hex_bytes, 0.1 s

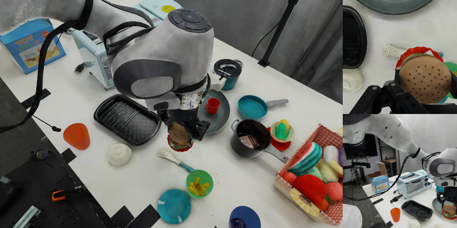R 26 526 308, -1 100 -1, 86 1 -51, 64. Camera 688, 0 81 59, 100 0 0

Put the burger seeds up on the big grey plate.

8A07D77FC8097F57C2B95
